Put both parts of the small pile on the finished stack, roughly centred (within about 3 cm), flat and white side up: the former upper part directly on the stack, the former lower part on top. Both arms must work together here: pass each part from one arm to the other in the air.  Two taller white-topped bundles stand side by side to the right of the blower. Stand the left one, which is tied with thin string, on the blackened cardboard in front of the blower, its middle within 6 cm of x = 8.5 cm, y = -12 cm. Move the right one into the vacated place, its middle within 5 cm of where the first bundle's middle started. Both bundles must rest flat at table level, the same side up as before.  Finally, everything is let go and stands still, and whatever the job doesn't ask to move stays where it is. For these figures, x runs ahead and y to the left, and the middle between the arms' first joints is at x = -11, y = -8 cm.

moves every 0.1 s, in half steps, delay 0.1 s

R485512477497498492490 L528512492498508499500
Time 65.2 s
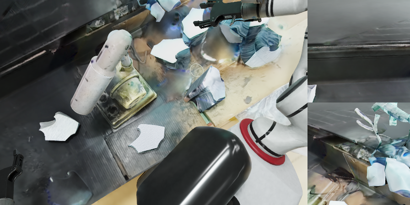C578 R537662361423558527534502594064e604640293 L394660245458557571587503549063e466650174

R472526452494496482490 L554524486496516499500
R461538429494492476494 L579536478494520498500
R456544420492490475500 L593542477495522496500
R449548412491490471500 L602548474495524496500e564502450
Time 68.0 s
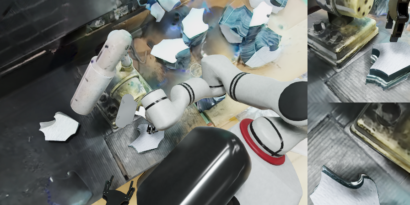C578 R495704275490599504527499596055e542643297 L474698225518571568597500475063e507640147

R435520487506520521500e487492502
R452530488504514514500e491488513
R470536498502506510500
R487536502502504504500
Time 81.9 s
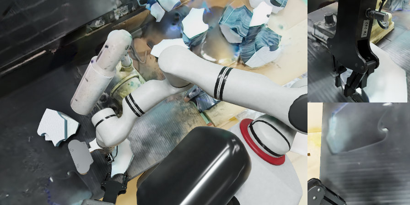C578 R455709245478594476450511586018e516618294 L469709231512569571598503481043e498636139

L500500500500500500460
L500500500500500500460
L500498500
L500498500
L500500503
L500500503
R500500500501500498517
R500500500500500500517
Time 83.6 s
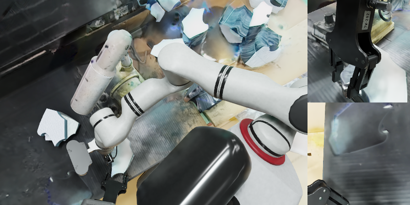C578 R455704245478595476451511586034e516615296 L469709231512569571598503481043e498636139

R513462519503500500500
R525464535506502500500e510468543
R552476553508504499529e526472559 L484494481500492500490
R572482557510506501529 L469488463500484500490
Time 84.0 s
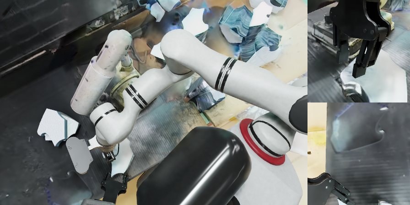C578 R461697249478595479451509587045e518610303 L468708230511569572598503483043e498636139

R590486567511506499517 L444478494498476499490
R596484572513506500500 L428466538497474497490
R599484575513506500500 L412456569500474503490
R599484575513506500500e568498559 L405458574500472503490
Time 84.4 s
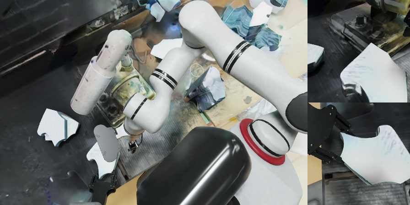C578 R484693263478597488455501589062e530607317 L451701237496570571600499507043e493639143

R594486584511508499500e577502555 L406458572500472503490
R588488588510508498500 L410460568499474502490
R577490600507508495500 L423466556499478502490
R571492608504510493500 L434470549500484503490
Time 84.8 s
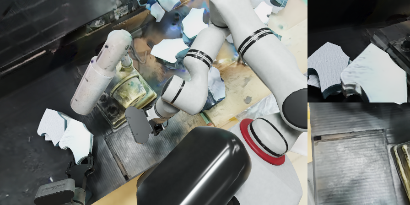C578 R502690281480598494458497591062e548603328 L433694249482571568597499526043e483646153

R563492614502512491500 L450478536499486502490
R557492615502512491500e612472523 L458484527499488502490
R554494618502514491500e606476512 L479492516
R561498616501512490500 L493498505
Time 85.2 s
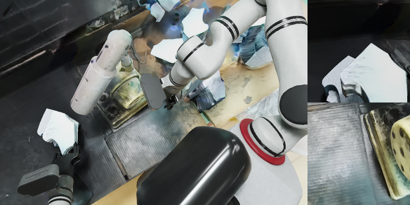C578 R512689301485599496462498592062e566597333 L427691254477571567595500532043e478649159

R557494615501512490500 Le491492489
R554494615502514491500 Le489492485
R553494614502512491500 L497500497
R554494615502512489500
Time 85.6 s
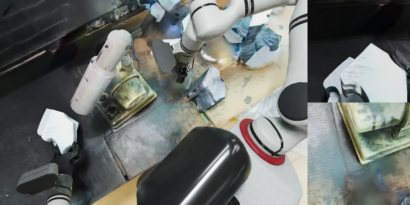C578 R522688325491600498467499594062e579591332 L427691254477571566595500532043e476648158

R549494605501512490500e522504495
R546496594502510491500e515512497
R541502575501508493500
R532500564500506494500
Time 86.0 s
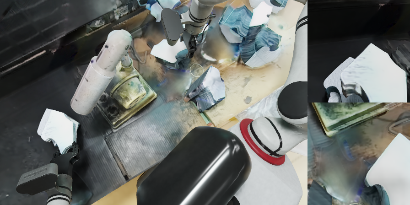C578 R532686346497600501472499596062e583591332 L427691254477571566595500532043e476648158

R525500551500506494500
R517498538501504496500
R507500516
R502502504 Le494494492
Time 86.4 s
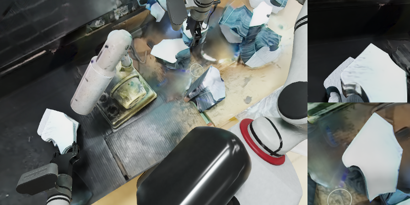C578 R535686355500600501475499597062e582591332 L427691254477571566595500532043e476648158

Le494494492
hold
hold
hold
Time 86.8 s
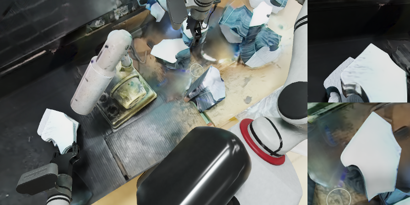C578 R535686355500600501475499597062e581593332 L427691254477571567595500532043e474647158

R485524493497500500500 L475508510501500498490
R468548485 L452514522501500496490
R468560485497502500500 L440518527
R478560492 L441522531503500497490
R493548496 L459532520
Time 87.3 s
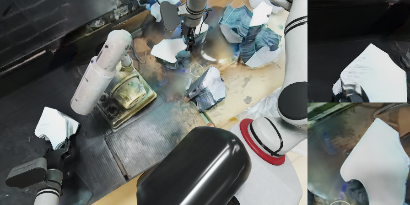C578 R530697353500600499476501597062e577598332 L416696259480572567595497533043e467647162

R495536496 L474534512
R501520498 L492532506
R501508498 L498526506
R503502500500500500460 L500514503501500498520
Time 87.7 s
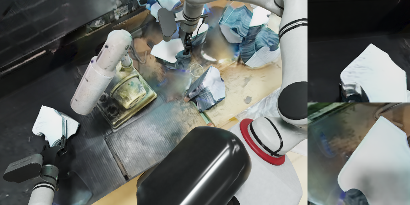C578 R530701352500600499476501597062e575601332 L412702260479571567594497533043e465647165

R503500500500500500460 L501506498498500499520
R504500501500500500460 L501502498498500499517
R504500501500500500460 L498500499500500500505
R503500500501500498460
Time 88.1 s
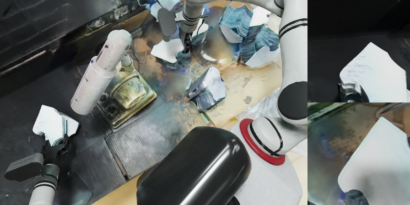C578 R530701352500600499476501597046e575601332 L413703261480571567594496533062e465647165

R502500501501500498460
hold
R503492500
R505482497
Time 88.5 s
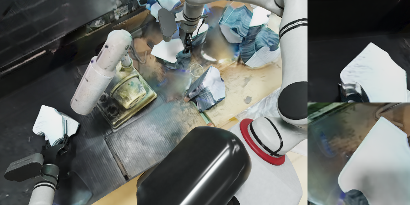C578 R530701352501600499476501597046e576601332 L412703260480571567594496533062e465647165

R503476497
R501476498
R500486500
R499494502
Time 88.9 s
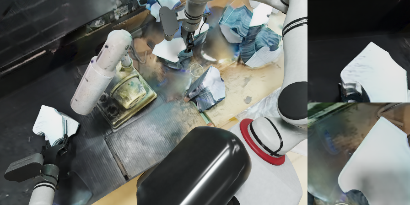C578 R531697352501600500475501597046e577599332 L412703260480571567594496533062e465647165

hold
R497498500
R496498499
hold
hold
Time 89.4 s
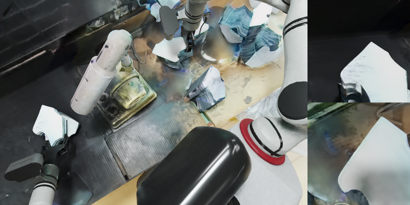C578 R531697350500600500476500597046e579598332 L413702260480571567594496533062e465647163

hold
R505494473500498500490 L505484491
R511490447500496500490 L508468481
R522488422500492500490 L509450471
R527486410503490500490 L511440465
R519488392500488500490 L510434467
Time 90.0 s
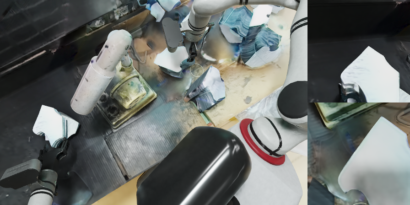C578 R534694335500600500472500596046e582596332 L415693255480571568594495533062e465645160

R511490386501488498490 L510432467
R491496382500486500490 L509438471
R470500382500484500490e441550507 L508446475
R448504382499484502490e408568503 L507458480
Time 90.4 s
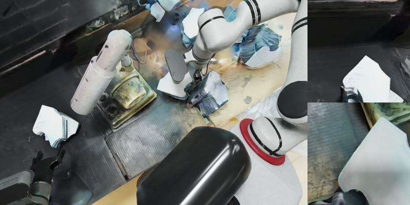C578 R533693311501600501466500594046e577598331 L417680249480571567594495533062e463641154

R437508383497482503490 L506466484
R430508388499484502490 L502484491
R426508392499484502490 L500494497
R429506405499484502490
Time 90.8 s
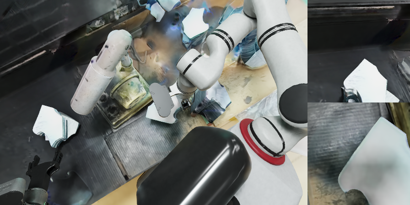C578 R520695289500600500458500591046e555609328 L417676248480571567594496533062e462639152

R435506416499488502490e401538447
R448514434499490502490e428536452
R462524446499492502490
R481528470
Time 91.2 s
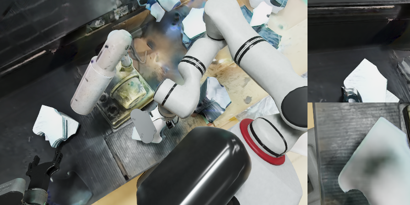C578 R509698276499600500452500588045e539616320 L417676247480571567594496533062e462639152

R492528485
R498518496500500500518
R501508496500500500518
R500502497500500500515
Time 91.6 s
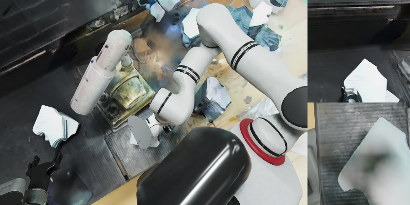C578 R508701275499600500452499588060e537618318 L417676247480571567594496533062e462639152

R501502496
hold
hold
hold
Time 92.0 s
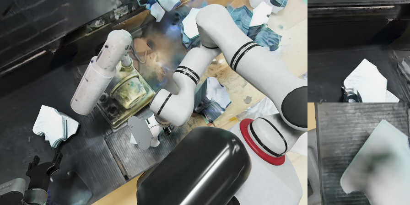C578 R508701274499600500452500588062e537617318 L417676247480571567594496533062e462639152

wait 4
R506476505
R513454509
R533450523494512500500
R549456534489524498500
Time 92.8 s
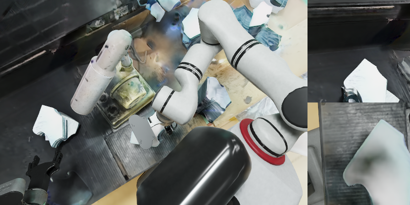C578 R511694275498600498454501589062e542615321 L417676247480571567594496533062e462639152

R566476549483536496500
R574488552480544496500
R582492552478548495500
R582490546477548496500e672490502
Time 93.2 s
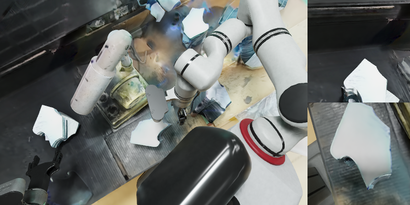C578 R524690284498599483481516597062e567611328 L417676247480571567594496533062e462639152

R591488541481550497500e679482479
R600488533483552498500
R601488523483552498500
R599490516484552497500
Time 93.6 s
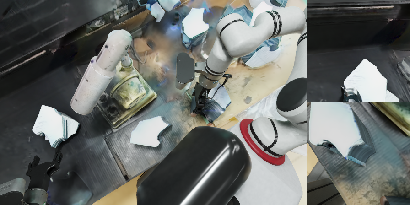C578 R542687292489595472515529595062e601605321 L417676247480571567594496533062e462639152

R596498508486552498500
R594504507486552498500
R594512501487554500500
R593518498489554501500
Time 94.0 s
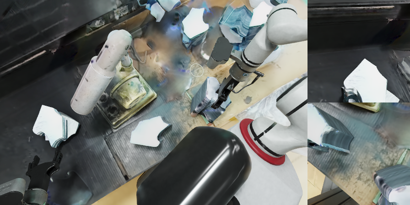C578 R562688294476592470549538578062e625595298 L417676247480571567594496533062e462639152

R589520495489550501500
R577522493489546501500
R559518493492538501500
R546516495494532500500
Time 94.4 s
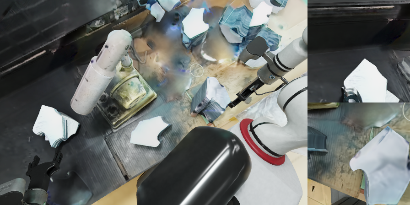C578 R576691293468590472568543560062e632591282 L417676247480571567594496533062e462639152

R523508498496518502500
R506502500497506500500
R497498500
Re501506493
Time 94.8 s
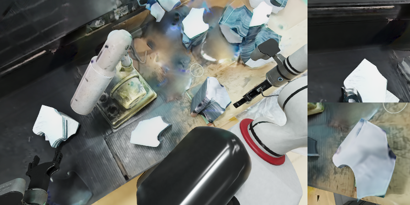C578 R579693293465590473572544554062e632591277 L417676247480571567594496533062e462639152

Re501506493
hold
hold
hold
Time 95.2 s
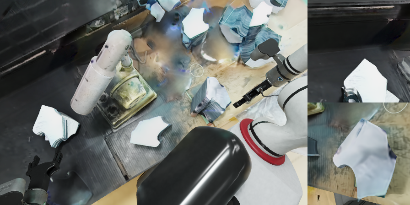C578 R579692293465590473572544554062e632592276 L417676247480571567594496533062e462639152

R484506491504508495500
R470514482508518491500
R466520479508518491500
R467524483508516491500
R470530495505508497500
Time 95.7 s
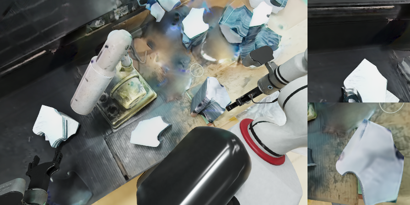C578 R572696289469593482582536545062e633594274 L417676247480571567594496533062e462639152

R474536506
R479528516
R482514518
R491506511500500500460
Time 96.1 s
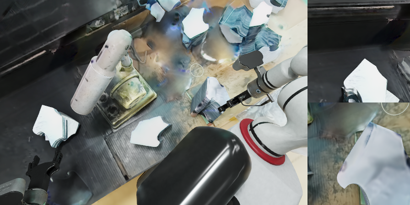C578 R568702292468593483582536545056e632600276 L417676247480571567594496533062e462639152

R497502503500500500460
R501502498500500500460
R501502498500500500460
R501502498498500499460
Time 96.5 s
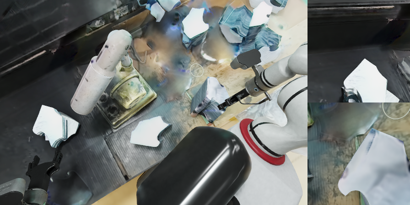C578 R567702292468593483581536546045e632601278 L417676247480571567594496533062e462639152

R501500498498500499460
R501490498
R501478498
R500484500
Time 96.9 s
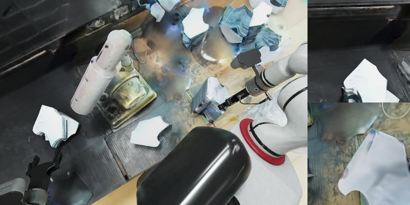C578 R567700292469593483582536546045e632600278 L417676247480571567594496533062e462639152

R500494500
hold
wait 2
R492498509500514500490
R484500518500526500490
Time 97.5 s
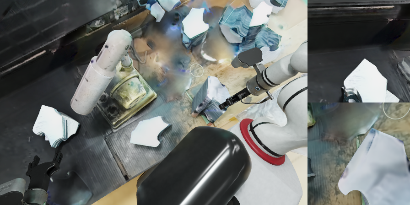C578 R567699292469594484584535541045e632599277 L417676247480571567594496533062e462639152

R479500524502532501490
R476500525502534501490
R478504523502530501490
R479506521502526501490
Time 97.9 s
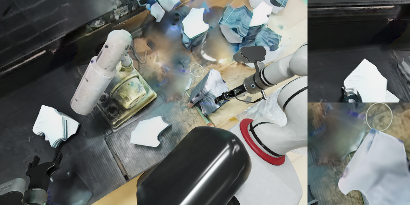C578 R563700298466594493592535517045e632602275 L417676247480571567594496533062e462639152

R485510514502514501490
R492514503
R496510502502500501518
R497504503502500501519
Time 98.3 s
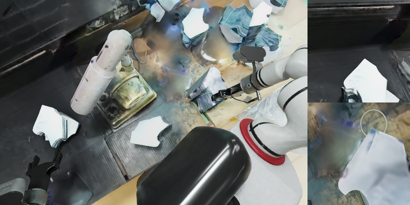C578 R562701298465593495592536515047e631605274 L417676247480571567594496533062e462639152

R499502504500500500515
hold
hold
hold
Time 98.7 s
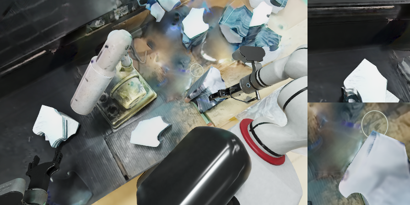C578 R561702299465593495592536515062e631604274 L417676247480571567594496533062e462639152

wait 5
R510476498
R520454496
R522448505501488498500
R518448518501478498500
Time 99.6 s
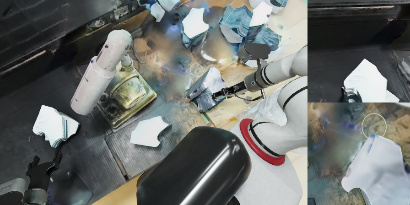C578 R564694299465593494592536519062e632599276 L417676247480571567594496533062e462639152

R507462538501464498500
R500476550501454496500
R490478560504450498500
R489478559504450498500
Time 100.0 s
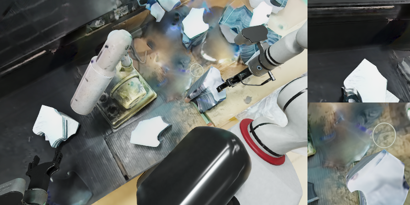C578 R565688310471594484580533551062e628593292 L417676247480571567594496533062e462639152

R489480556503452497500
R487480558503450497500
R487482558503450500500
R486482559503450500500e447518568
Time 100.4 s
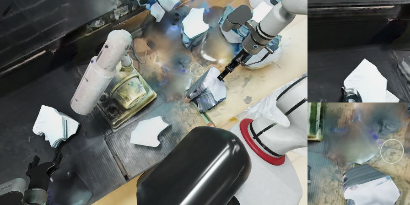C578 R564685321479595477559531574062e620594307 L417676247480571567594496533062e462639152

R485484561505450497500
R479486564508450497500
R478488568511452496500
R477488570514452496500
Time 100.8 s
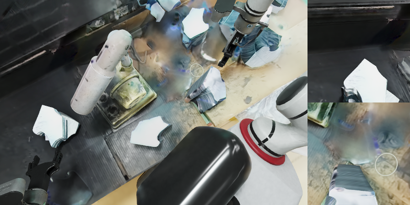C578 R562682334490597477529525592062e608596319 L417676247480571567594496533062e462639152

R477490570514452496500
R477492570514452496500
R478496568514452496500
R477498567514452496500
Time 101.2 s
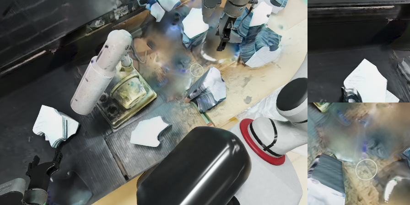C578 R558680351502599487490513599062e596596327 L417676247480571567594496533062e462639152

R478500566514454496500
R478502566514454496500
R480506567512452495500
R480508567512452495500
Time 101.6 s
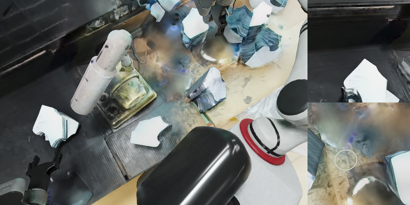C578 R555681366509600498455505589062e586596331 L417676247480571567594496533062e462639152

R480510567512454495500
R480512567511454496500
R480516567511452496500
R481518568511452493500
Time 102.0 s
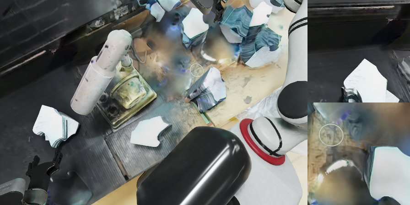C578 R552683378511599509430501571062e579597332 L417676247480571567594496533062e462639152

R481518565511454493500
R479518564511454496500
R483516554508460497500
R486514544508468497500
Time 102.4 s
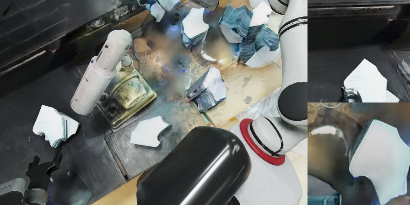C578 R549686393510597521409500541062e573599333 L417676247480571567594496533062e462639152

R489510522504482498500
R496506505
R496502499
R497502497
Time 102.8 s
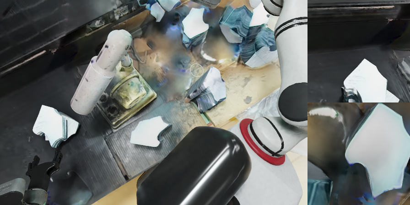C578 R548687395509597523407500537062e571600333 L417676247480571567594496533062e462639152

hold
hold
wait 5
R490524487503500500500
R482550472506500500500
